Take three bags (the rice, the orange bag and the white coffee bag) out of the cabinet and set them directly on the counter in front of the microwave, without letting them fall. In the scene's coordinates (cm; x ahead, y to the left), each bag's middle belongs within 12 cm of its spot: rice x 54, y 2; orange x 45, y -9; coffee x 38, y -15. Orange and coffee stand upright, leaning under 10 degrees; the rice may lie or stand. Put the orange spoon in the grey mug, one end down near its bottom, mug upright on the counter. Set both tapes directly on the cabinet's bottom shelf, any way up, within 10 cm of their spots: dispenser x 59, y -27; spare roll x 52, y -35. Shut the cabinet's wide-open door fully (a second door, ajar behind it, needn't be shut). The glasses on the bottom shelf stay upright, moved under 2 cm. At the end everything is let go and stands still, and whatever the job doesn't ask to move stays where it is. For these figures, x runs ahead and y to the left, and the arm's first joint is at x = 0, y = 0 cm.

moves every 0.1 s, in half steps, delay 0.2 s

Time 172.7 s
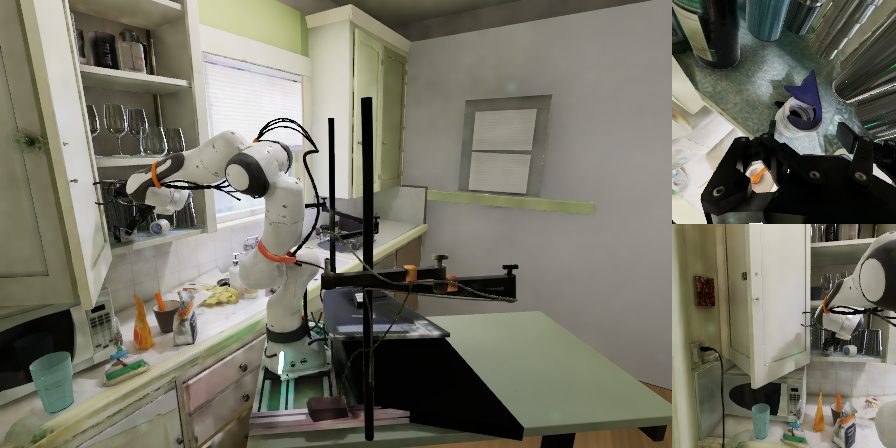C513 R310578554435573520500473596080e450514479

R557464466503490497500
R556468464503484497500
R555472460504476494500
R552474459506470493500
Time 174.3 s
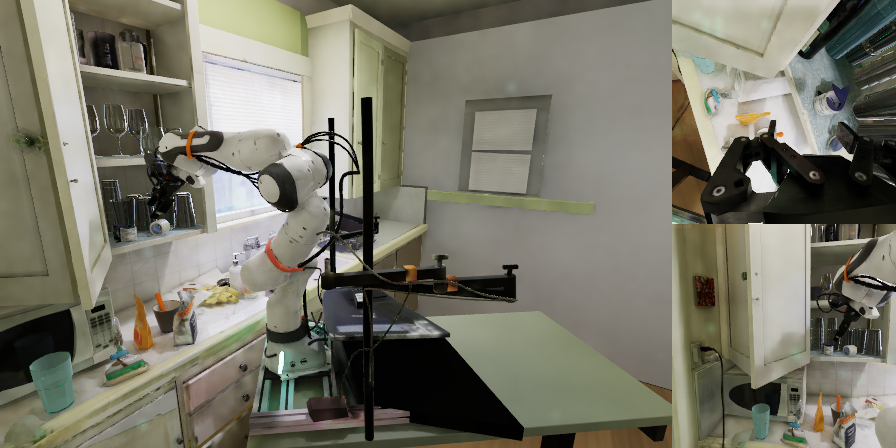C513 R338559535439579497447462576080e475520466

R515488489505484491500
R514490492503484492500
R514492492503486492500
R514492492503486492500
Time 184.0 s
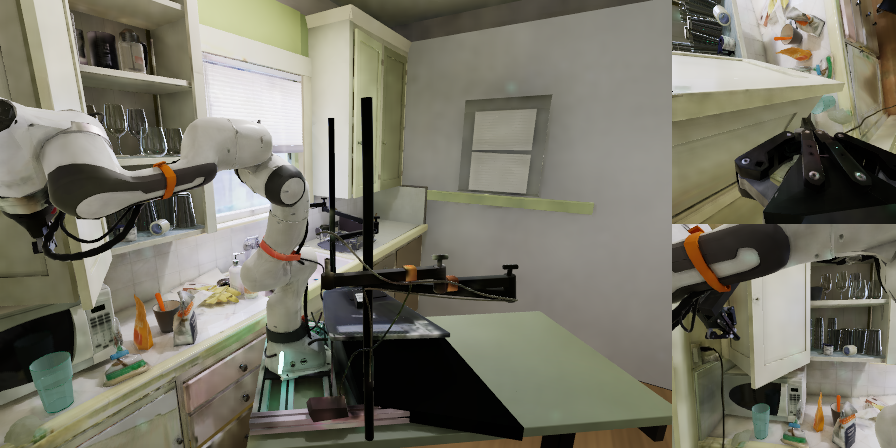C513 R350552419460569561543573446000e457519463

R502504499
hold
hold
hold
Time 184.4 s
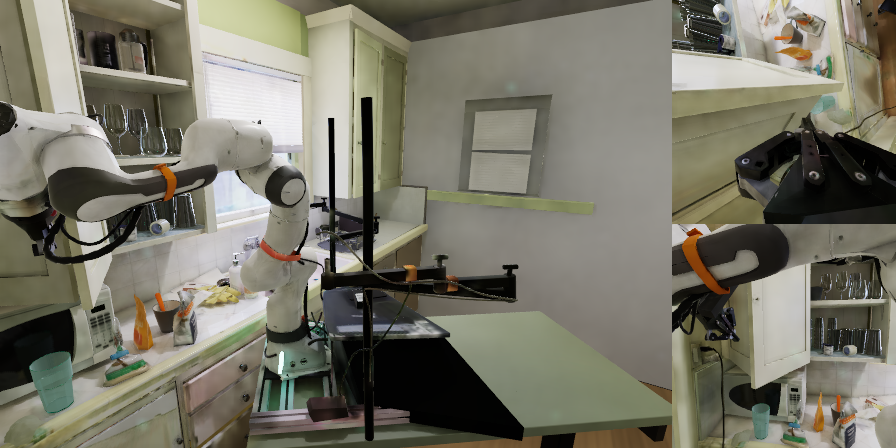C513 R350553419460568561543573447000e458519463

hold
R498500510
R495500518
R491500528
R488502536
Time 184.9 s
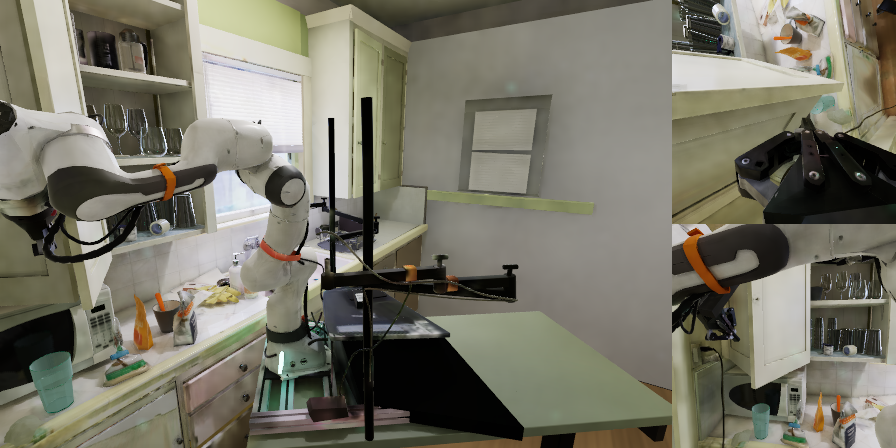C513 R350553419460569561543572446000e458519463

R488502541
R488504542
R499504538501496497500
R508504532503496497500
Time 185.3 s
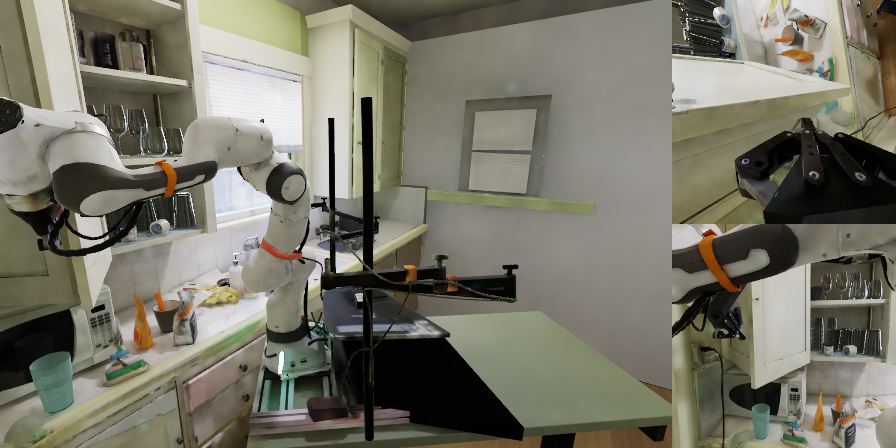C513 R348552425461569561543572445000e458517467

R521500528505496498500
R531496525507496497500
R542492530509496496500
R553488535509496496500
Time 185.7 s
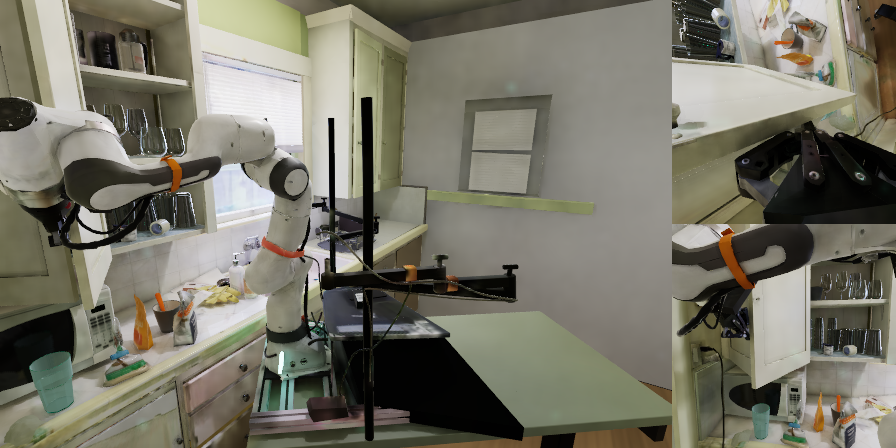C513 R349552429462571559545570445000e460516471

R566484545511498495500
R574480552511498495500
R582478562513500494500
R588478570513502494500
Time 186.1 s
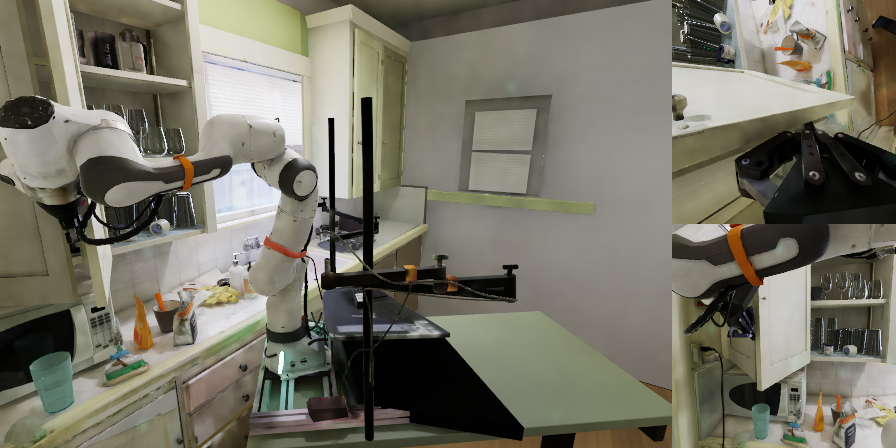C513 R355552433464572560549569447000e466516473

R576484562511502495500
R577484569512504497500
R577486575511504495500
R575488574511506495500
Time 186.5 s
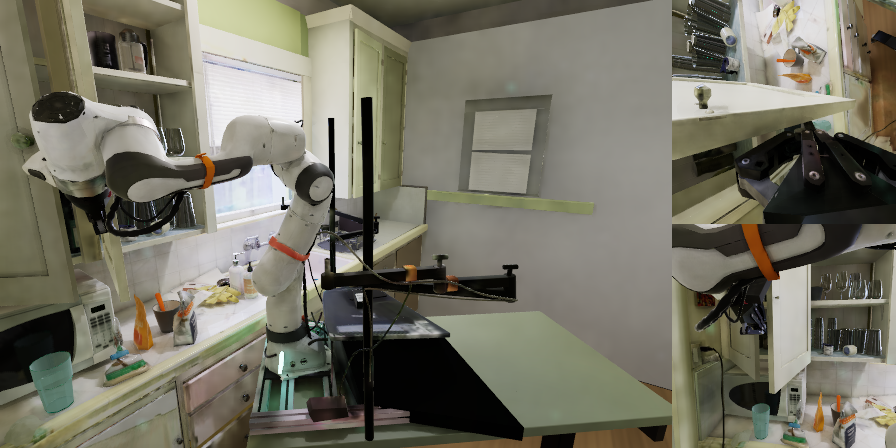C513 R365549440465571561552569450000e477517475

R577488579511508495500
R577488584510508498500
R575488585510508498500
R576488591511510500500
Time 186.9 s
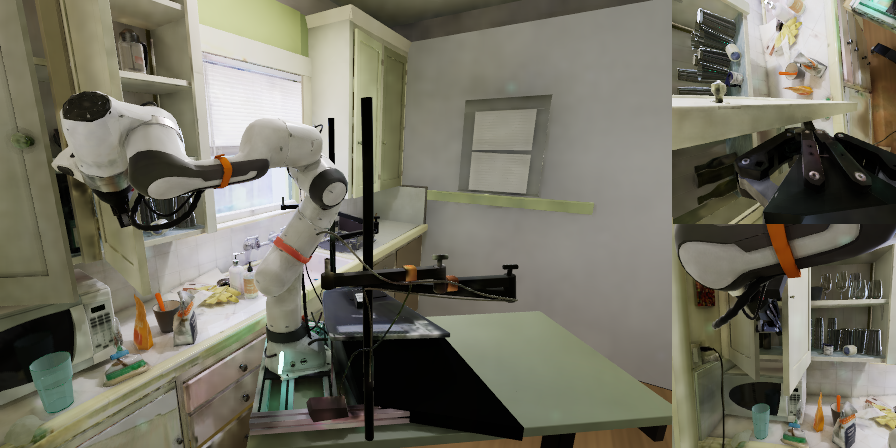C513 R373547449468570564553570451000e487520477

R575490594509510500500
R570490593509510500500
R568490597510512502500
R563490601510512502500
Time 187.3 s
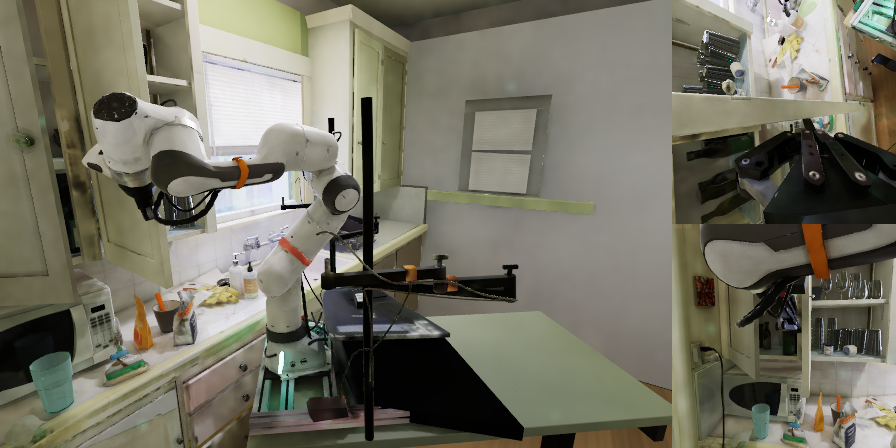C513 R381545461470568567551571451000e496524481

R558488599512512503500
R553488603513514505500
R552486606514514507500
R549488605514514507500
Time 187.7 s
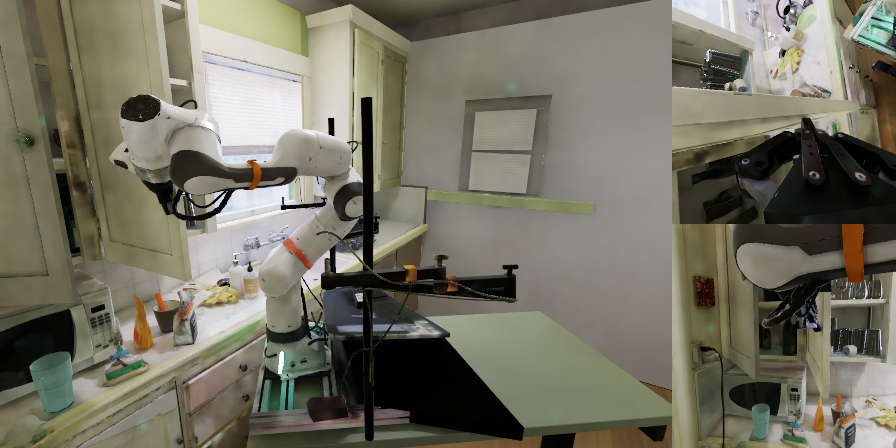C513 R388544473473567569548571449000e505528484

R544486607512514508500
R540486609513514510500
R536486604513514510500
R530488605513512510500
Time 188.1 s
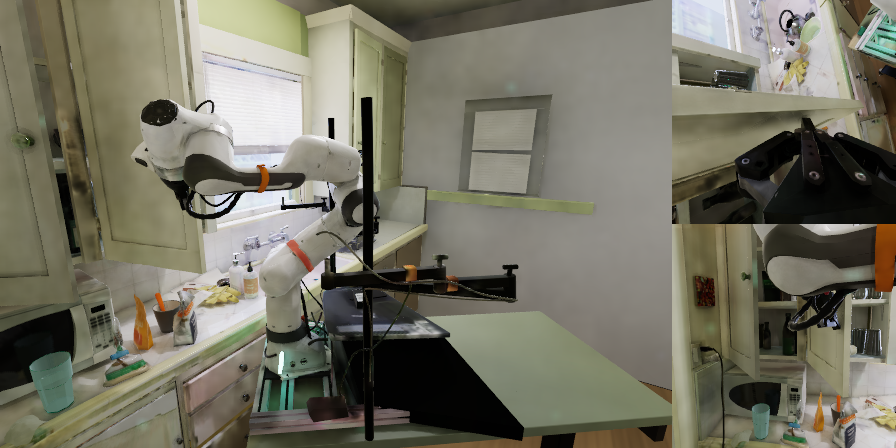C513 R394542487475565572542574448000e511533487

R523488606512512512500
R518488604512510512500
R512488606512510512500
R508488606512510512500
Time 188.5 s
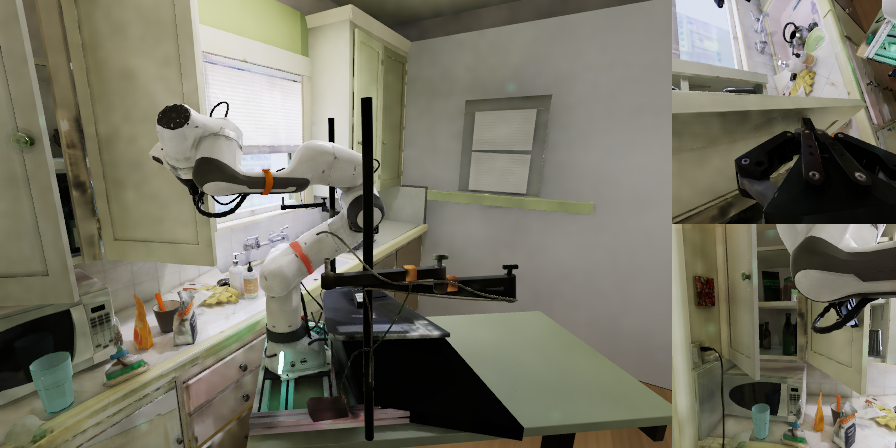C513 R397541501478562576535577447000e516538489

R506488602512510512500
R500488603512510512500
R496488605515512513500
R496486603515512513500
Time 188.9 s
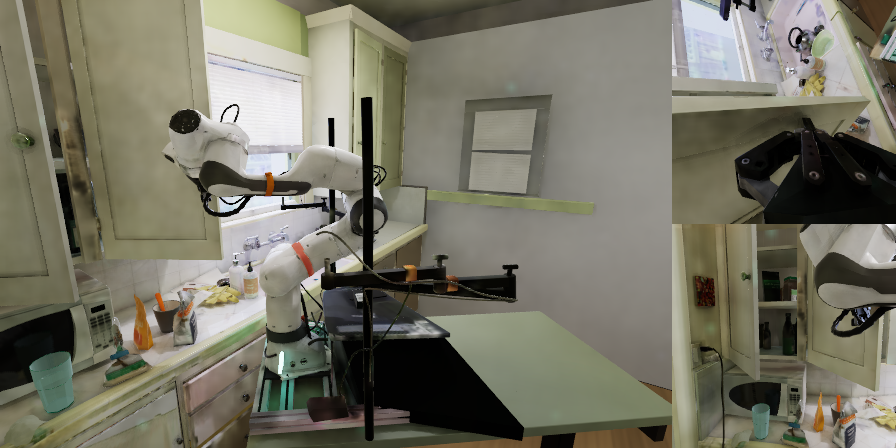C513 R398540515478559578529580447000e520541491

R494486604513512514500
R492486604513512514500
R490486601513512514500
R486486601513512514500
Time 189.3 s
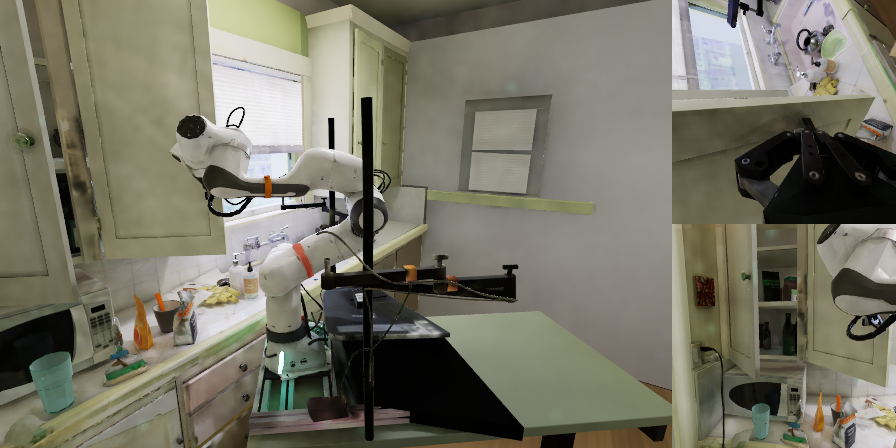C513 R396539530479555581523583449000e521543491

R483486600513510514500
R482486598513510514500
R478486598513508514500
R472486598512508512500
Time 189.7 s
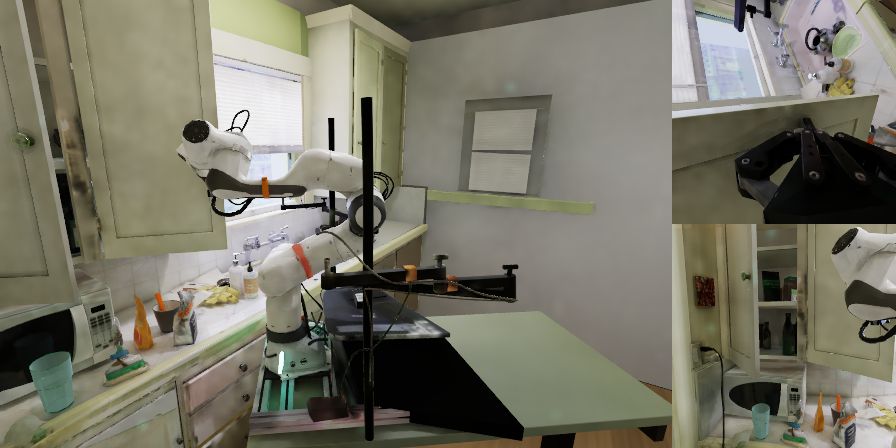C513 R393538544478552583516586451000e521543491

R467486594511508510500
R460486592511508510500
R454486593510506508500
R452486589512506508500
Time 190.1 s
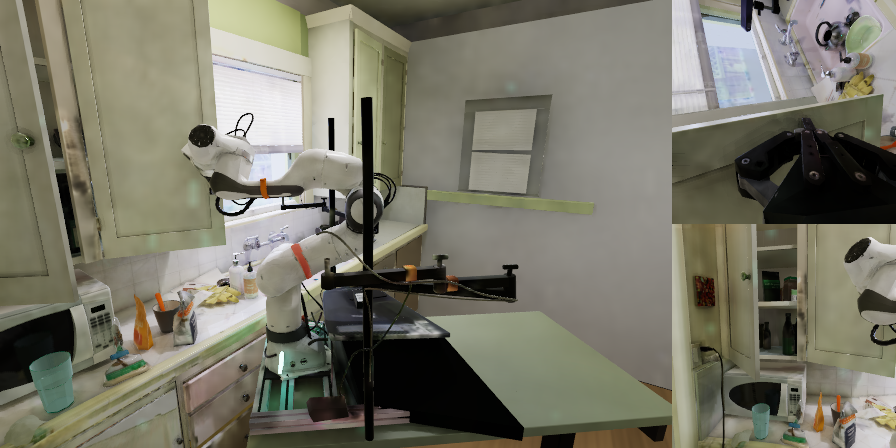C513 R390538557476548585511588453000e520541491

R448482589511504506500
R442478590511502506500
R448478576511502504500
R446476575510502502500
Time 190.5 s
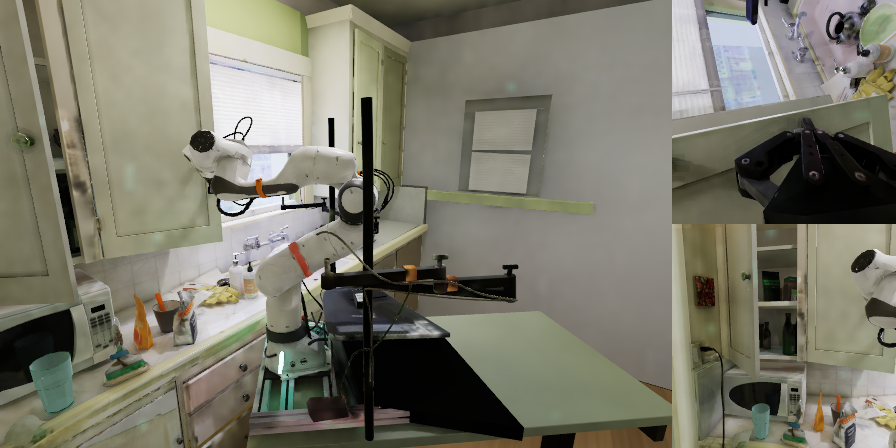C513 R384538569474544586508590456000e515537491

R441476574510500502500
R437474574512500501500
R438476572512500501500
R452478554509500500500
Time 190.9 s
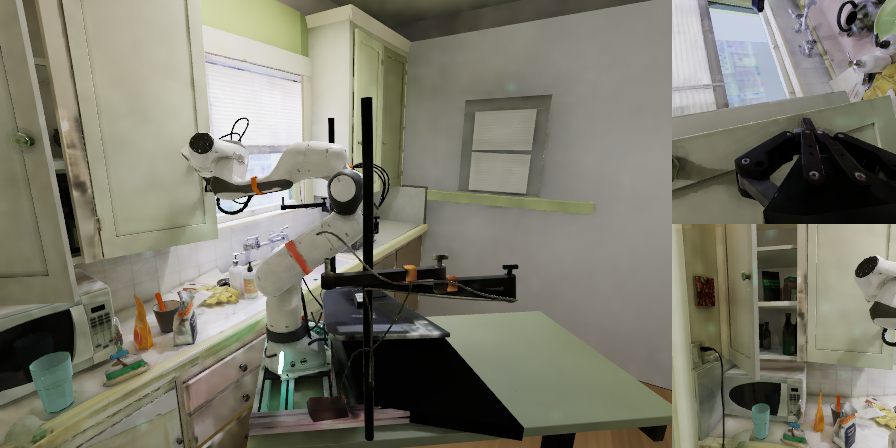C513 R377537578471542586507591458000e510531493

R455480546509500500500
R459478540509500500500
R467478534509500500500
R468480532509500500500
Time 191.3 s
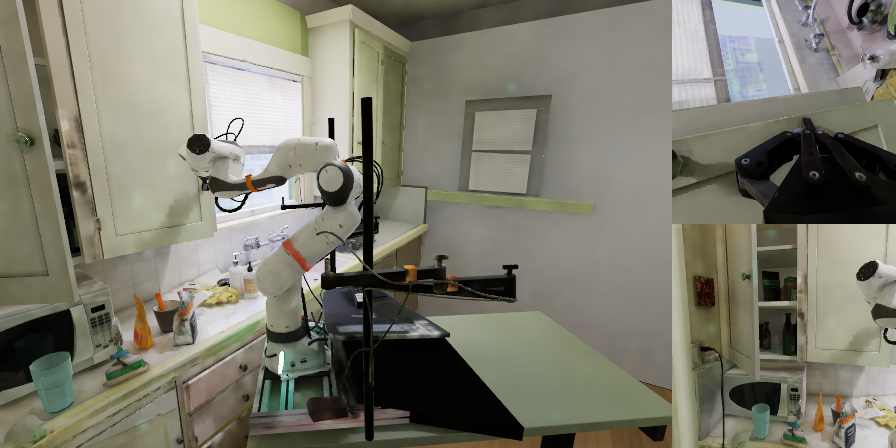C513 R370536585470541586509591460000e504526495

R470480531509500500500
R471482528509500500500
R473482527507500501500
R472482526507500501500
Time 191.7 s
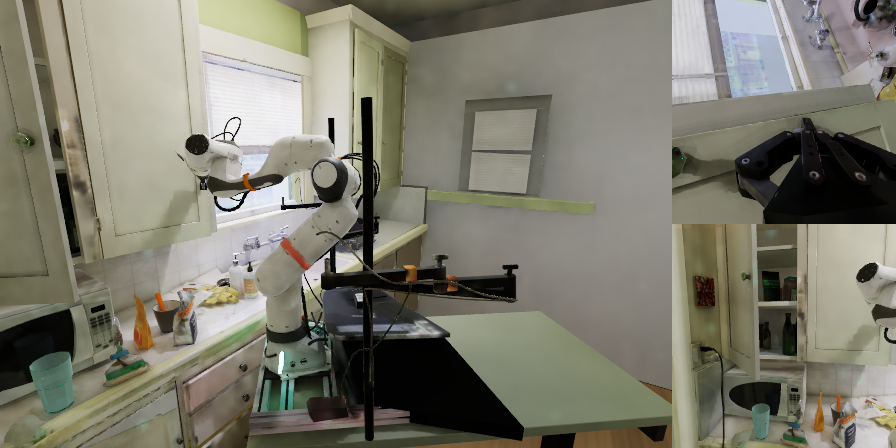C513 R367536588469540586510592461000e500524496

R474482525507500501500
R475482522507500501500
R477482521506500499500
R480484518506502499500
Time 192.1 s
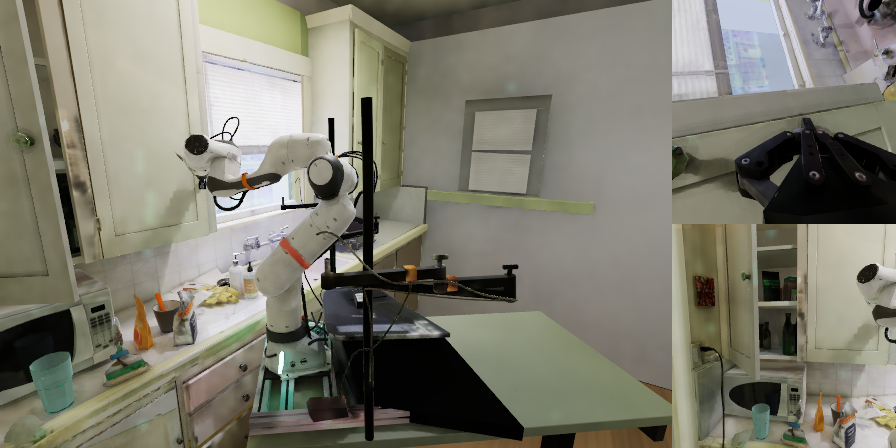C513 R365535590468539586510592462000e498523497

R482484514506502499500
R485484511507502501500
R487484510507502501500
R489484509507500501500
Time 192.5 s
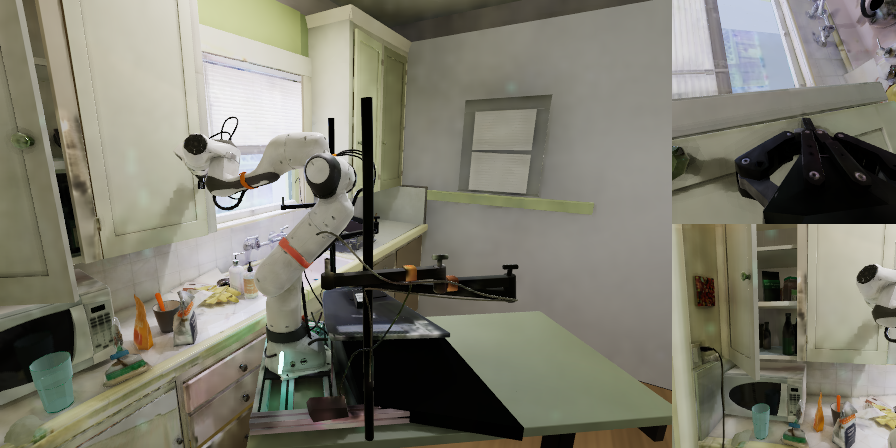C513 R364535591468539586510592462000e497522497

R490488507
R492492506
R495496504
R495496504
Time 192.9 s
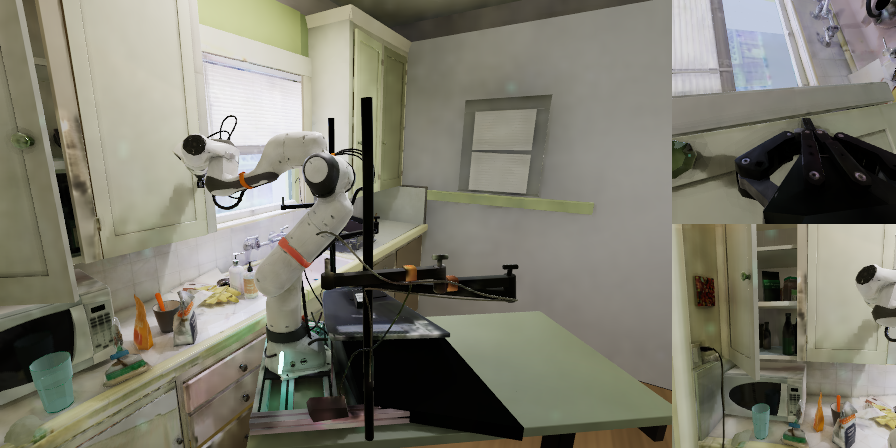C513 R363534592468537587510593464000e496521498

R495496504
R495496504
R495496504
R495496504
R495496504
R495496504
R495496504
R495496504
R504494494502500499540
R515492485502500499540
R535488465503500501540
R552482450503502501540
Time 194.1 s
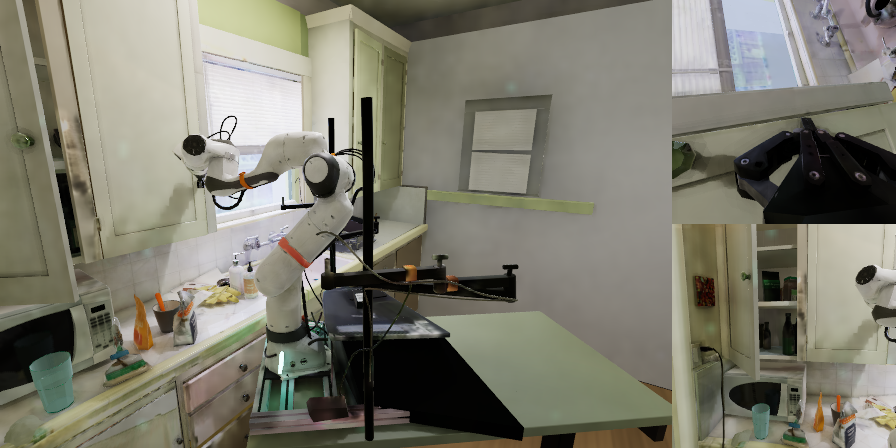C513 R363534592468537587510593464007e496522497

R568486437502502499540
R579496432499502498540
R577506437498502496540
R572512446498502495539
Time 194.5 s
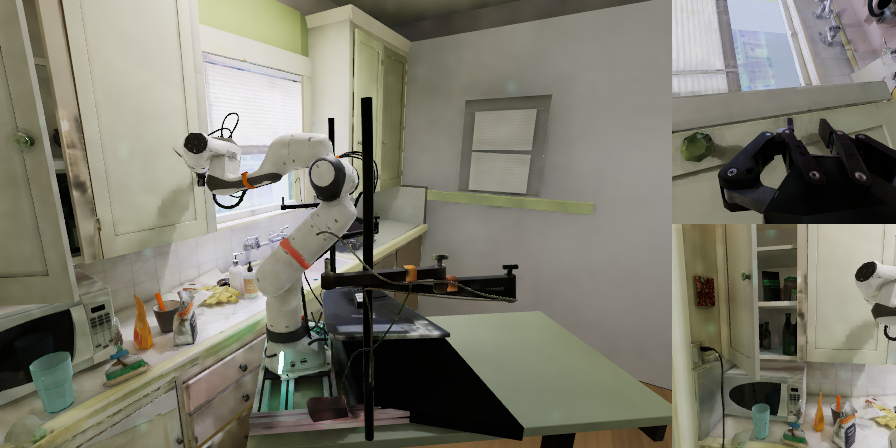C513 R366530587467535588508594466044e500524496

R565516454498502495530
R559518460497502493521
R552518466497502493512
R548518470497502493500
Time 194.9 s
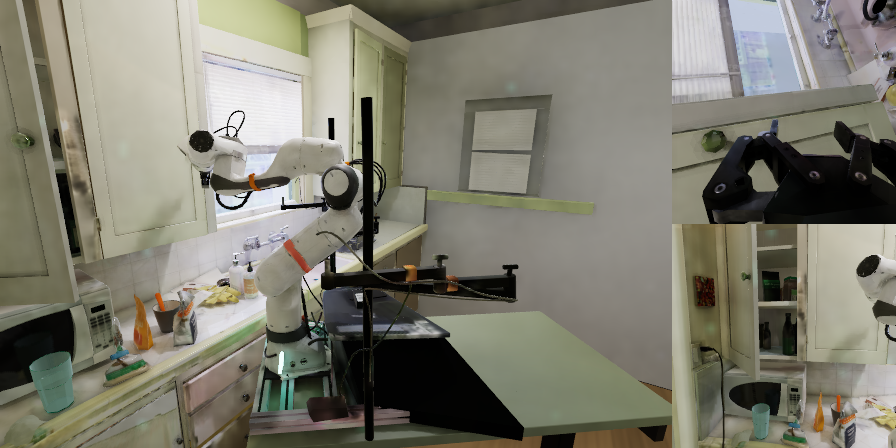C513 R372529581466535588507594466080e507529494

R544518471498502495500
R542518472499502494500
R542518472499502492500
R541518475497504493500
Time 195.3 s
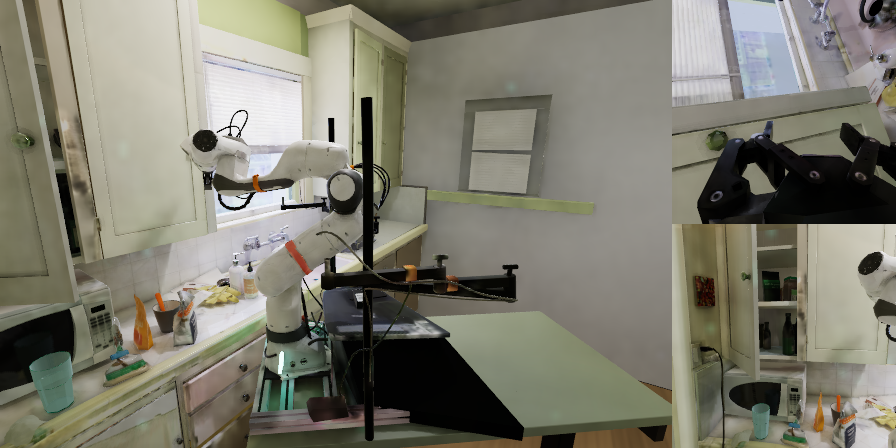C513 R375529578466535587507594466088e511532493

R537516479497504493500
R532518483497504493500
R528518485499502492500
R527520488499502492500
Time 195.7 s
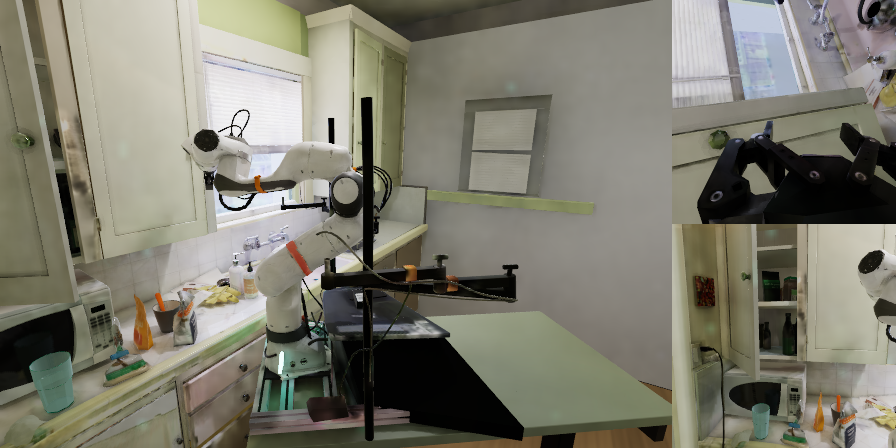C513 R377528577466535587507594466088e512533493

R527518488499502494500
R524514489
R518510492
R511506495
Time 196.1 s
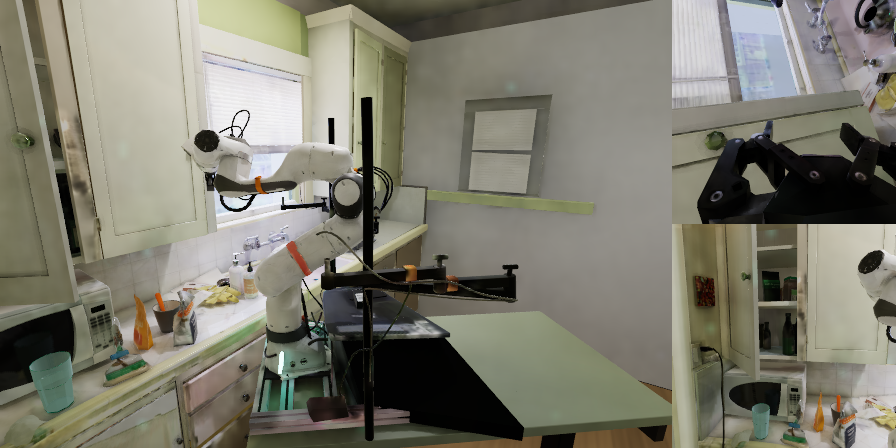C513 R379530576467536587509593465088e513534492

hold
hold
R496498502
R495498502
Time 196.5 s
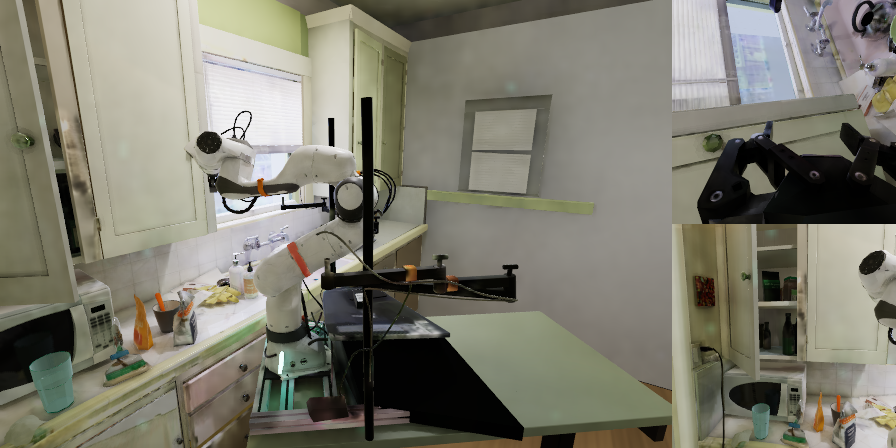C513 R381531575468536588510593465088e515536490

R495498502
R495498502
R495498502
R495498502
R495498502
R495498502
R495498502
R496496502
R496496502
R496496502
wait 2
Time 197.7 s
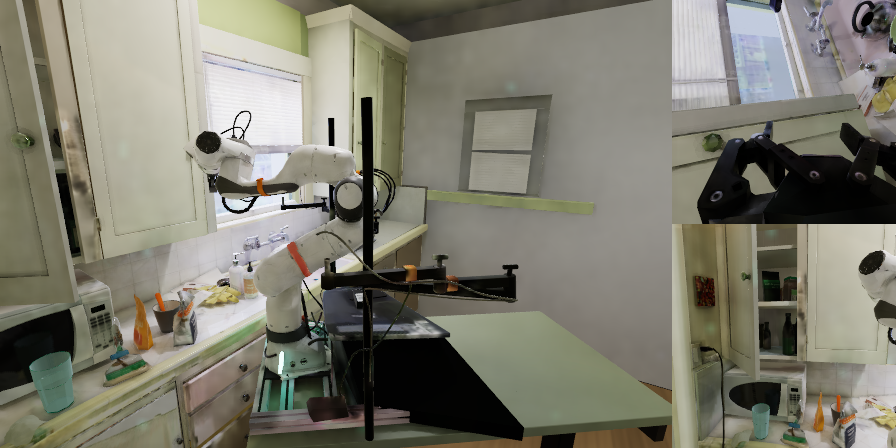C513 R381531575468536588510593465088e515536491

hold
hold
hold
hold
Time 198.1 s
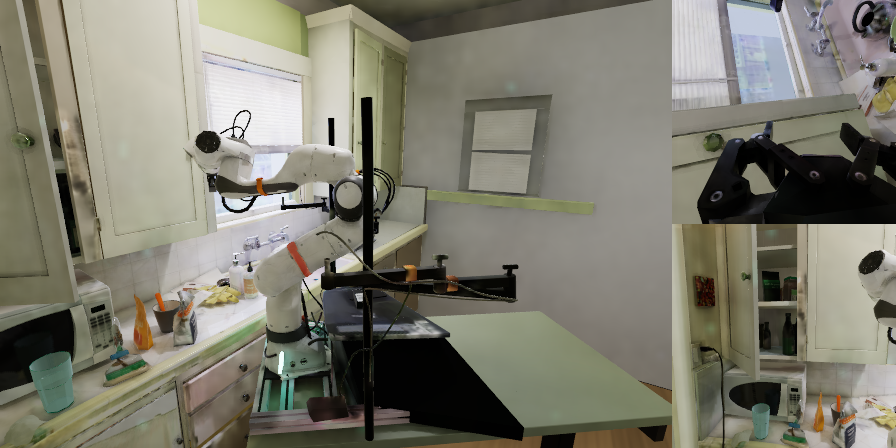C513 R381531575468536588510593465088e514535491

done
